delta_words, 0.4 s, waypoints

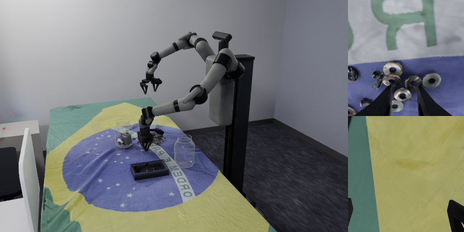R -172 632 2250, 0 100 1, -71 1 -71, 89. L -163 808 1671, 1 100 0, 42 0 -91, 23. Camera 822, 0 34 94, 100 0 0

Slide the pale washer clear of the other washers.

R right 0 tipaway 0 L left 7 down 3 tipaway 0 open 1
